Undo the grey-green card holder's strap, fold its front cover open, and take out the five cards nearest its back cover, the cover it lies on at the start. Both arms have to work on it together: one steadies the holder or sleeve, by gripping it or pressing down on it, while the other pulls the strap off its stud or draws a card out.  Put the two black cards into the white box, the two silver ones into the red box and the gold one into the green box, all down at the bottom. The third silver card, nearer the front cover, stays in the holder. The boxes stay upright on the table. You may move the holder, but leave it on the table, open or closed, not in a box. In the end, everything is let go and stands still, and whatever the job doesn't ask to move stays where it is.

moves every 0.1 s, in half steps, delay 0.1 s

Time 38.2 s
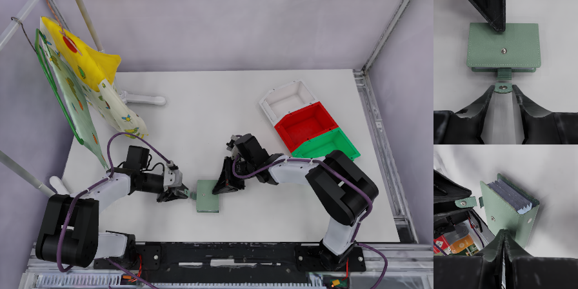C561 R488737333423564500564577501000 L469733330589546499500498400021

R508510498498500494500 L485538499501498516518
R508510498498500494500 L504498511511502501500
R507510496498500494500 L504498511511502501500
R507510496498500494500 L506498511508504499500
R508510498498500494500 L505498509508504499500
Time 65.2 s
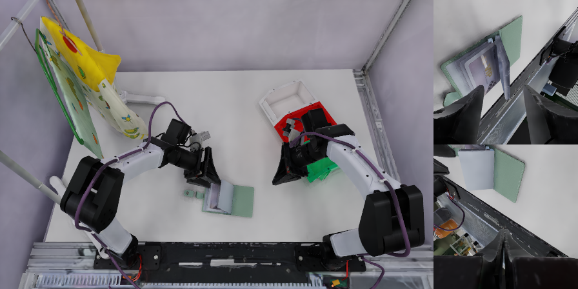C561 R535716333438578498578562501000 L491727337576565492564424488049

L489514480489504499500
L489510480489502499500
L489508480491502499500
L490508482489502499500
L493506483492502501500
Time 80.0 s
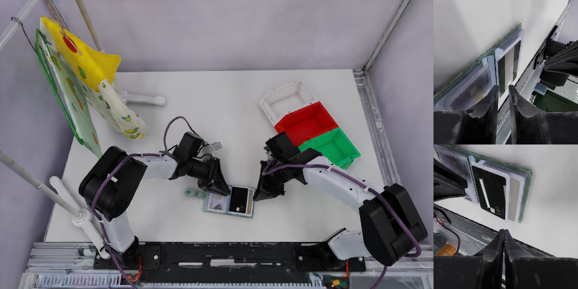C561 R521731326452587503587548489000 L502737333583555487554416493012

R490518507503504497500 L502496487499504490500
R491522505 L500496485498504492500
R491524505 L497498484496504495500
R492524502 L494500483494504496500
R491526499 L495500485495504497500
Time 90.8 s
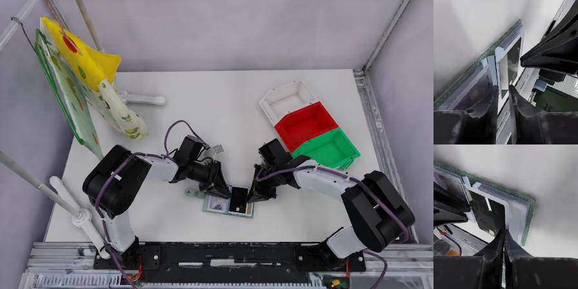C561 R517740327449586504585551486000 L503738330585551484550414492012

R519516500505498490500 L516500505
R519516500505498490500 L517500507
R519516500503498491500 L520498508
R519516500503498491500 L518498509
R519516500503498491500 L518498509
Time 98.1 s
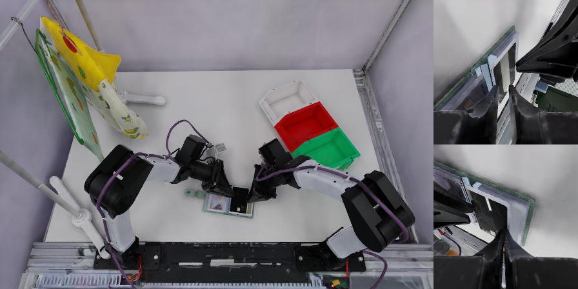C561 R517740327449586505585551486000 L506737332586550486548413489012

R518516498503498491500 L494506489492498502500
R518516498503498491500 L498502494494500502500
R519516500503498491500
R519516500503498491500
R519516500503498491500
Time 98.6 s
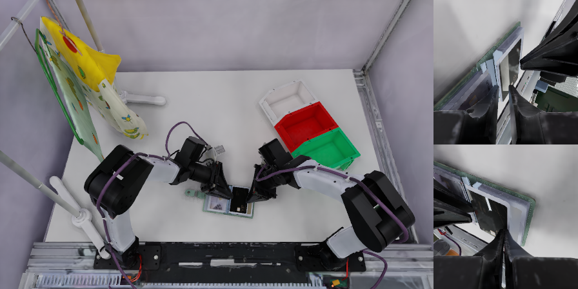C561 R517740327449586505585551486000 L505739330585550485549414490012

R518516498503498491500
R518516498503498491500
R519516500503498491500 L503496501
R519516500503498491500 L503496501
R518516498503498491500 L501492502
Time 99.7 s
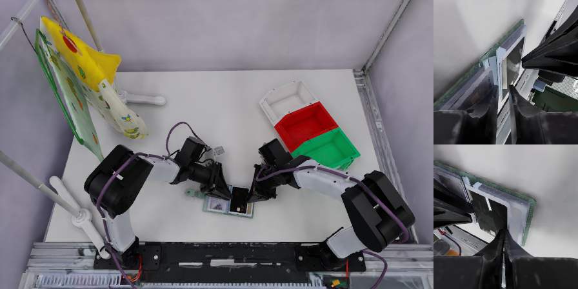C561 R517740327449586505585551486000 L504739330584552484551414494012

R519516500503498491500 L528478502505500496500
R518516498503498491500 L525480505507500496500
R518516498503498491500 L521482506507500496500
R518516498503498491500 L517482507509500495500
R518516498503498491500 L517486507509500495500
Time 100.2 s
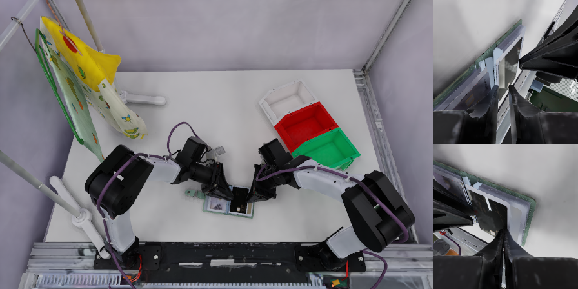C561 R517740327449586505585551487000 L505738329584552484552415496012

R518516498503498491500 L517490507511502494500
R518516498503498491500 L517494507511502494500
R518516498503498491500 L517498507511502494500
R518516498503498491500 L515500508511502494500
R518516498503498491500 L515504508511502494500
R518516498503500491500 L515504508511502494500
R519516500503500491500 L513504508511502494500
R518516498503500491500 L515504508511502496500
R518516498503498491500 L515504508511500496500
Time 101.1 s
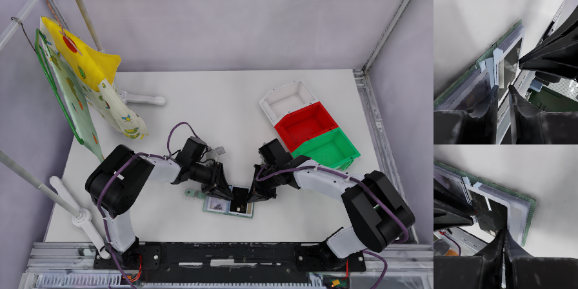C561 R517740327449586505585551487000 L505738329584551483551414497012

R518516498503498491500 L515504508511500496500
R518516498503500491500 L513504508511500496500
R518516498503500491500 L513504508511502496500
R518516498503500491500 L515504508511502496500
R518516498503500491500 L515502508511502496500
R518516498503500491500 L513504508511500496500
R518516498503500491500 L515504508511500496500
R518516498503500491500 L515502508511500496500
R518516498503500491500 L515504508511502496500
R518516498503500489500 L513504508511502496500
R519516500503500489500 L513504508511502496500
R518516498503500489500 L507502508511500496500
R518516498503500489500 L501500508511500496500
R519516500503500489500 L494498508511500496500
R518516498503500489500 L490498507511502496500
R518516498503500489500 L491490505511502496500
R518516498503500489500 L491484505511502496500
R518516498503500489500 L494478500510502497500
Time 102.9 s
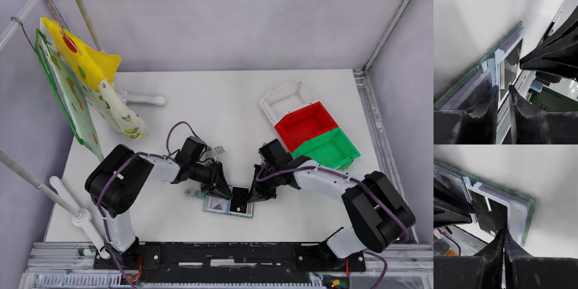C561 R517740327449586505585552487000 L504739330585551484551414496012

R519516500503500489500 L494470500508502498500
R518516498503500489500 L496472499510502497500
R518516498501500489500 L496478501510502497500
R518516498501500489500 L507484502510502497500
R518516498503500489500 L515486500508502498500
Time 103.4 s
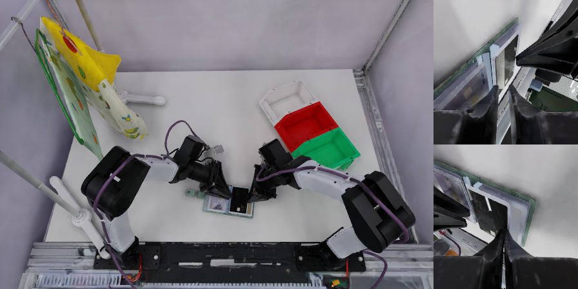C561 R517740327449586505585552487000 L504737330584551484551414496012

R518516498503500489500 L521486500508502498500
R518516498503500489500 L528486502510502497500
R519516500503500489500 L527486504509502495500
R518516498501500489500 L521486508509500495500
R518516498503500489500 L516488512509498495500
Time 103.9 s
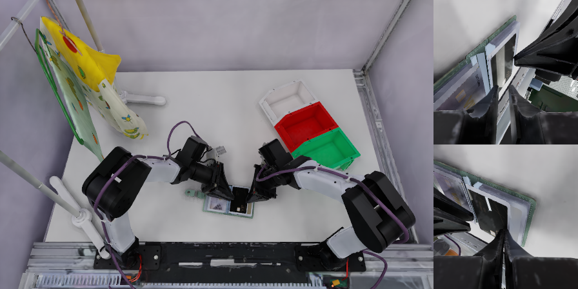C561 R517740327449586505585552487000 L505736328584551483551414496012

R518516498503500489500 L514496512510498497500
R518516498503500489500 L514502510511500496500
R519516500503500489500 L512504511511500496500
R519516500503500489500 L511508509510500497500
R518516498503500489500 L511510507510500497500
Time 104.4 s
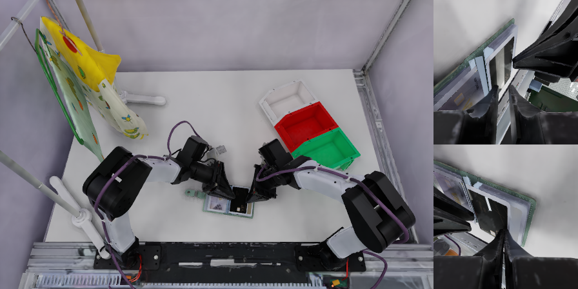C561 R517740327449586505585552487000 L506736329584551484551414496012

R518516498503500489500 L508512506508500498500
R518516498501500489500 L508512506508500498500
R519516500503500489500 L506510504508500498500
R518516498503500489500 L505506503508500498500
R518516498503500489500 L505506503508502498500
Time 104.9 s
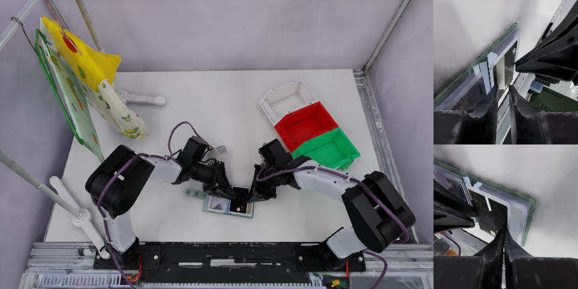C561 R517740327449586505585552487000 L506738330585551484550414495012

R518516498503500489500 L504506501506502498500
R518516498503500489500 L504506501506502498500
R518516498503500489500 L504506499
R519516500503500489500 L501506497
R518516498501500489500 L499506496
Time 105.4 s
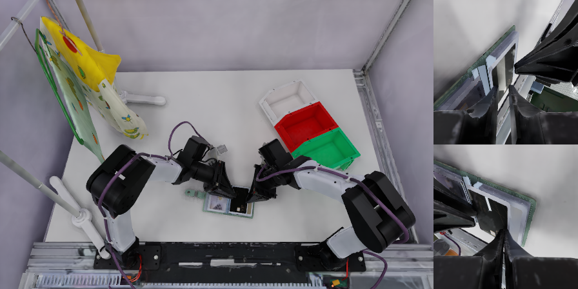C561 R517740327449586505585552487000 L507738331585550485549413494012

R518516498503500489500 L499506496
R518516498503500489500 L499506496
R518516498501500489500 L499506496
R518516498503500489500 L499506496
R519516500503500489500 L499506496
R518516498503500489500 L499506496
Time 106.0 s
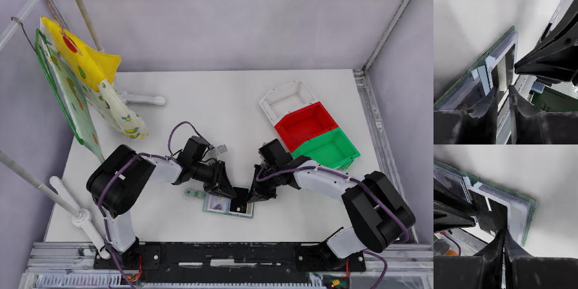C561 R517740327449586505585552487000 L507738331586549485549413492012

R518516498501500489500 L499506496
R519516500501500489500 L499508496
R518516498503500489500 L497510497
R518516498503500489500 L493510498
R518516498503500489500 L491510499
R518516498501500489500 L487510498
R519516500503500489500 L483510499
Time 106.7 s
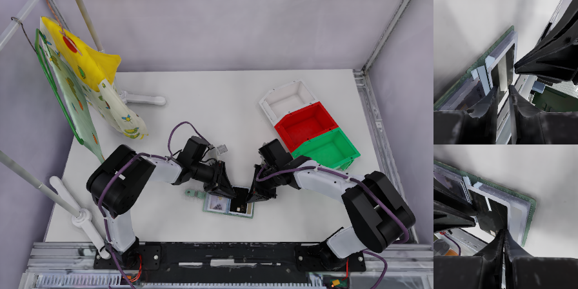C561 R517740327449586505585552487000 L507738331586549485548413491012

R518516498503500489500 L481510500
R518516498503500489500 L479510499497498505500
R518516498501500489500 L478510497496498506500
R518516498501500489500 L479510499494498506500
R518516498503500489500 L480510496494496506500
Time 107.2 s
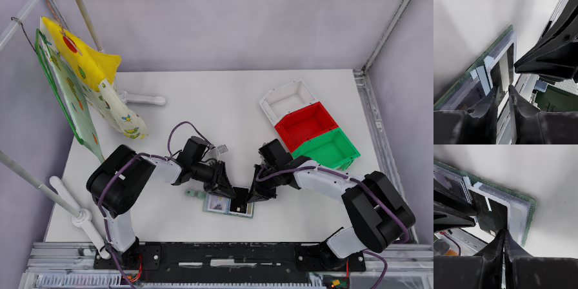C561 R517740327449586505585552487000 L507738330586548485547412488012

R518516498503500489500 L480510498492496507500
R518516498501500489500 L480510498492496507500
R519516500503500489500 L480510498492496507500
R518516498503500489500 L480510498492496507500
R518516498503500489500 L484510497492496509500
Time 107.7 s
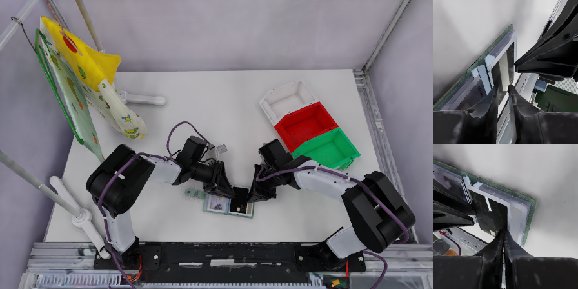C561 R517740327449586505585552487000 L506738331587548485546412489012

R518516498501500489500 L488508495494498508500
R518516498501500489500 L492508494498498507500
R518516498503500489500 L501496497
R518516498503500489500 L504492501
R518516498501500489500 L504492501
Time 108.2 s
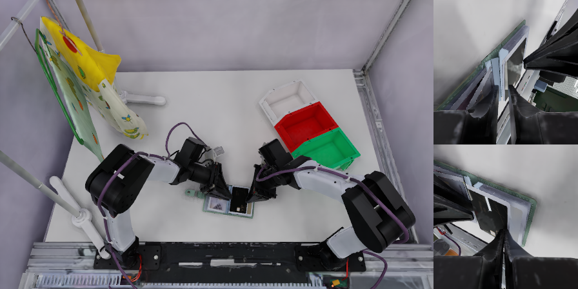C561 R517740327448586505585552487000 L504740330585551485550414493011

R518516498501500489500 L504492501
R518516498501500489500 L504492501
R518516498501500489500 L504492501
R518516498501500489500 L505494503
R518516498501500489500 L505494503
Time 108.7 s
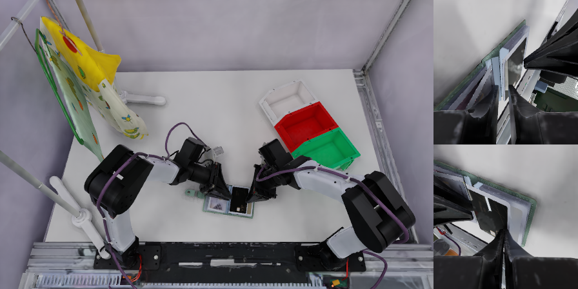C561 R517740327448586505585552487000 L504740330584552485551414492011

R518516498501500489500 L505494503
R518516498501500489500 L505494503
R518516498501500489500 L508494504
R518516498501500489500 L509496503
R518516498501500489500 L513498502
R518516498501500489500 L515498501
R518516498501500489500 L514498504
R518516498501500489500 L512496505
R518516498501500489500 L510498505
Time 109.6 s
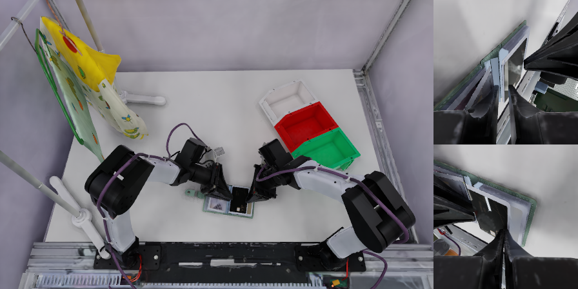C561 R517740327448586505585552487000 L504740330584552485552415493011

R518516498501500489500 L510500505
R518516498501500489500 L508502506
R518516498501500489500 L508504506
R518516498501500489500 L508506504
R518516498501500489500 L505510503
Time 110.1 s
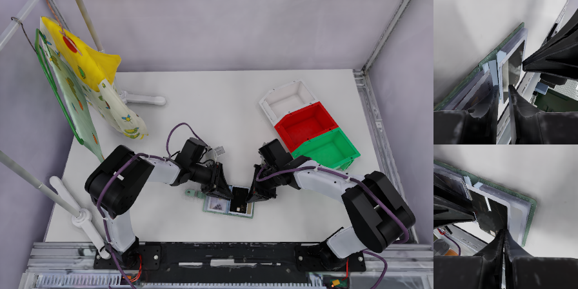C561 R517740327448586505585552488000 L505740330584552486551414492011

R518516498501500489500 L504510501
R518516498501500489500 L504512501
R518516498501500489500 L504510501
R518516498501500489500 L504510499
R518516498501500489500 L504508499
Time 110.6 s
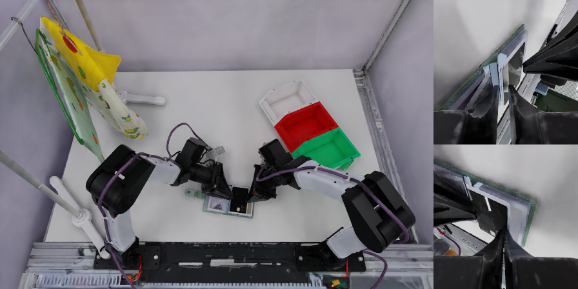C561 R517740327448586505585552488000 L505740331585551487551414491011

R518516498501500489500 L504508499
R518516498501500489500 L502508499
R518516498501500489500 L501508497
R518516498501500489500 L499508498
R518516498501500489500 L497506499
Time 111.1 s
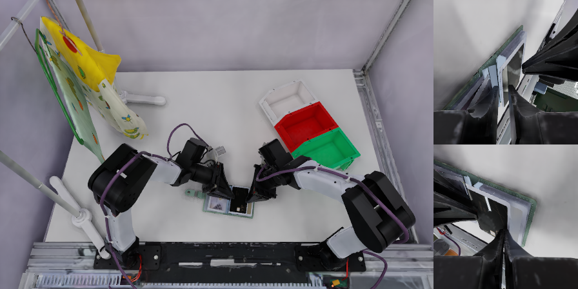C561 R517740327448586505585552488000 L506740330586550486549413492011

R518516498501500489500 L497506499
R518516498501500489500 L497506499
R518516498501500489500 L497506499
R518516498501500489500 L497506499
R518516498501500489500 L497506499
R518516498501500489500 L497506499
R518516498501500489500 L497506499
R518516498501500489500 L496502499
R518516498501500489500 L494500500
R518516498501500489500 L493498498
R518516498501500489500 L491494499
R518516498501500489500 L491494499
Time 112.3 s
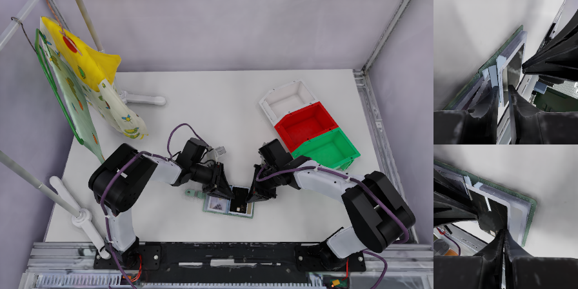C561 R517740327448586505585552488000 L506740330586550486549413492011

R518516498501500489500 L491494499
R518516498501500489500 L493494498498502501495
R518516498501500489500 L493494498500502500495
R518516498501500489500 L495494497500500500495
R518516498501500489500 L494496500500500500495
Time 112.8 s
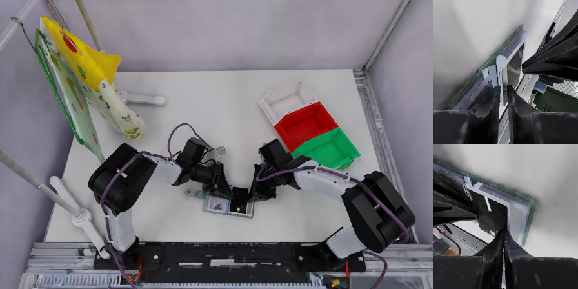C561 R517740327448586505585552488000 L506740330585550485549413492008

R518516498501500489500 L496496499500500500495
R518516498501500489500 L496496499500500500495
R518516498501500489500 L496496499502500499509
R518516498501500489500 L496496499
R520516498501500489500 L496498499
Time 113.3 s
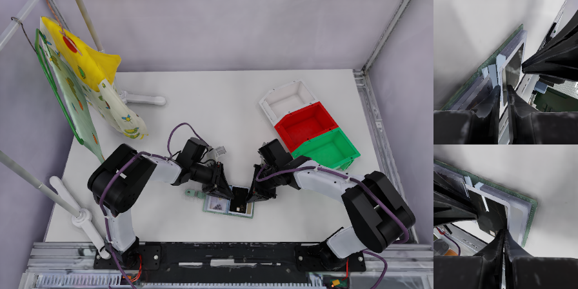C561 R516740327448585505585552488000 L506740330585551485550414491008

R520516498501500489500
R520516498501500489500
R520516498501500489500
R520516498501500489500
R520516498501500489500
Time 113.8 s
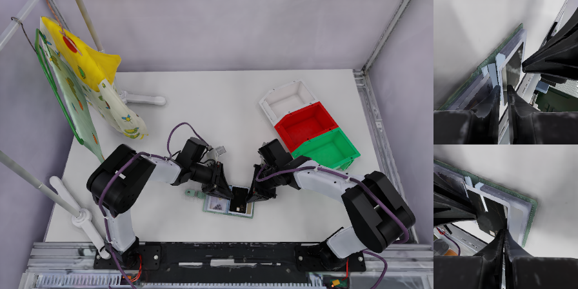C561 R516740327448585505585552488000 L505740330585551485550414491008

R518516498501500489500
R520516496501500489500 L506498500
R518516498501500489500 L506498500
R520516498501500489500 L506498500
R520516498501500489500 L507498502
R520516498501500489500 L504500501
R520516498501500489500 L504502501
R520516498501500489500 L505504503
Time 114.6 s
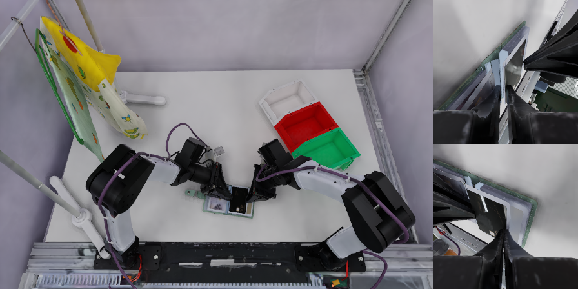C561 R516740327448585505585552488000 L504740330585551485550414492007

R520516498501500489500 L504506501
R518516498501500489500 L501506502
R518516496501500489500 L499506503
R518516496501500489500 L497506503
R520516498501500489500 L495506504
R520516498501500489500 L490506503
R520516498501500489500 L489506504
R520516498501500489500 L489506504
R518516498501500489500 L491506505
R520516498501500489500 L493506504
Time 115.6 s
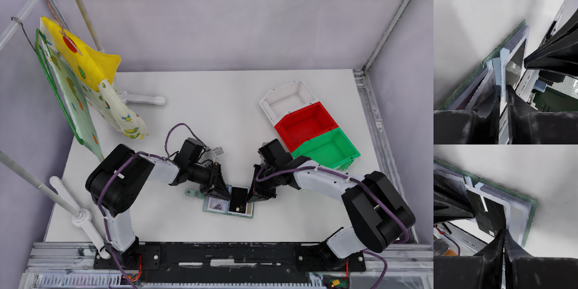C561 R516740327448585505585552488000 L504740330585550485550414493007

R520516498501500489500 L495506504
R520516498501500489500 L495506504
R520516496501500489500 L495506504
R518516498501500489500 L495506504
R520516498501500489500 L497506503
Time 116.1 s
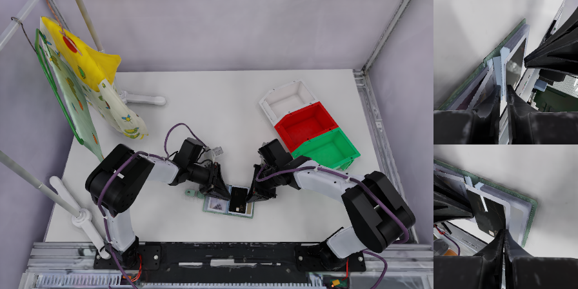C561 R516740327448585505585552488000 L503740330585550485549413492007

R520516498501502489500 L499506503
R520516498501502489500 L499508503
R520516498501500489500 L499506503499498503495
R520516498501500489500 L499506503499498503495
R520516498501500489500 L501504502
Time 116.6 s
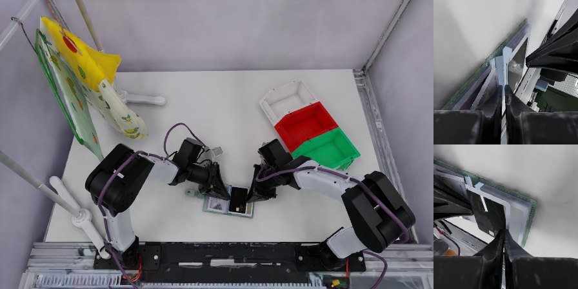C561 R516740327448585505585552488000 L503740330585550485549413492001

R518516496501500489500
R520516498501500489500
R520516498501502489500
R520516498501502489500 L503500501500500500509
R520516498501500489500
R520516498501500489500
R520516498501500489500
R520516496501500489500 L501498502500500500516
R520516498501500489500 L501496502500500500516
R520516498501500489500 L498496501500500500513
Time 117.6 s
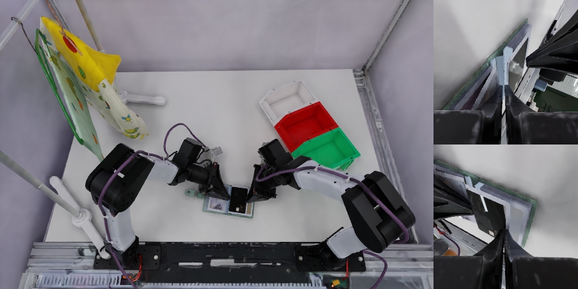C561 R516740327448585505585552488000 L503740330586549484548413492007

R520516498501502489500 L492504502
R518516496501500489500 L492502502
R518516496499500490500 L494500502
R520516498499502490500 L496498501
R520516498501502489500 L499496503
R520516498501500489500 L503498501
R518516496499500490500 L504500501
R520516498501500489500 L508500499
R520516496501500489500 L511502501
R518516496501500489500 L509502503504498505500
R518516498499500490500 L508502504504498505500
R520516498499502490500 L506502504503498503495
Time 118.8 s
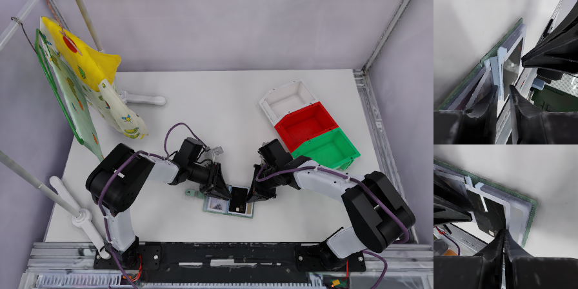C561 R516740327448585505585552488000 L504739330586548484548412493014

R520516498501502489500 L506502504503498503495
R518516496501500489500 L506502504503498503495
R518516496499500490500 L507496502503500501495
R520516498501502489500 L505496503503500501495
R520516498499502490500 L505496503503500501496
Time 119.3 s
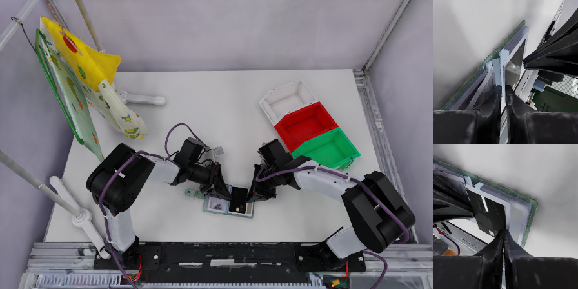C561 R517740327448585505585552489000 L504740330586549484549413493003

R518516498499502490500
R518516498499502490500
R518516496499500490500
R518516496499500490500 L501498502502500499509
R518516496499500490500
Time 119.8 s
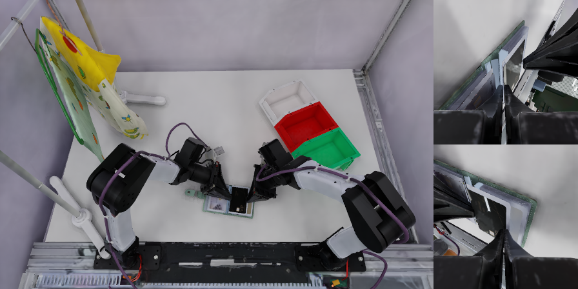C561 R517740327448585505585552489000 L504740330585550484549413493002

R518516496499502490500
R518516496499500490500
R518516496499502490500
R518516498499502490500
R518516498499502490500
R518516498499502490500
R518516496499500490500
R518516496499500490500
R518516496499502490500
R518516496499502490500
R518516496499502490500
R518516498499502490500 L501498502502500499514
R518516498499502490500 L501498502502500499509
R518516498499502490500 L501498502502500499506
R518516496499500490500
R518516496499500490500
R518516496499502490500 L499496496
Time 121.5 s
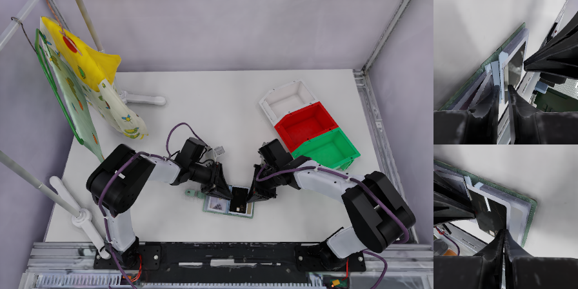C561 R517740327448585505585552489000 L505740330585551486550414492010

R518516496499502490500 L501496496
R518516496499502490500 L501496496
R518516498499502490500 L501496496
R518516498499502490500 L501498497
R518516498499502490500 L503500497
R518516496499502490500 L505502496
R518516496499500490500 L507502496
R518516496499502490500 L506502498
R518516498499502490500 L504502499
R518516496499502490500 L504502499499500498495
R518516498499502490500 L504502499499500498495
R518516496499502490500 L504502499497500499495
R518516496499502490500 L502504499
R518516496499502490500 L502504499
R518516498499502490500 L502502499
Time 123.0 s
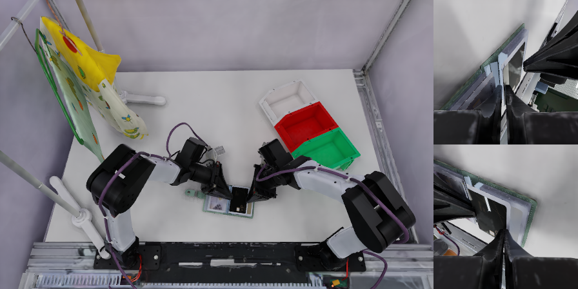C561 R517740327448585505585552489000 L505740330585551486550414491004

R518516498499502490500 L502502499497500499509
R518516498499502490500
R518516496499502490500
R518516496499500490500
R518516496499502490500
R518516498499502490500 L502502499
R518516496499502490500 L502502499
R518516498499502490500
R518516496499502490500
R518516496499502490500 L502502499
R518516496499502490500
R518516496499502490500 L502502499
R518516498499502490500
R518516496499502490500 L502506499
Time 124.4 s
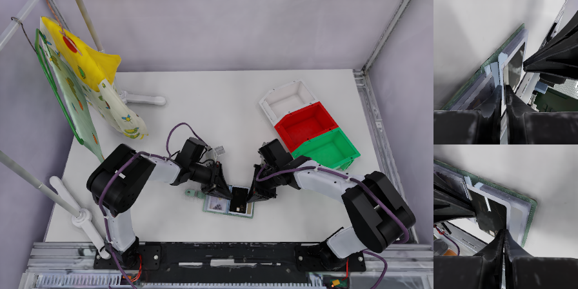C561 R517740327448585505585552489000 L505740330585551486550414492004

R518516498499502490500 L500508500
R518516496499502490500 L497508499
R518516498499502490500 L496508499
R518516496499502490500 L492508501
R518516498499502490500 L490508501
